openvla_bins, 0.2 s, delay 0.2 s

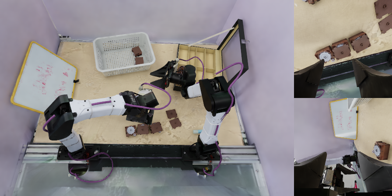R 30 -104 980, -95 -27 18, 1 52 85, 78. L -28 110 922, 14 18 97, 97 16 -17, 70. Camera 975, 4 -46 -89

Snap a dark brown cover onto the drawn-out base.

128 128 128 128 128 128 222 128 129 131 129 129 127 199
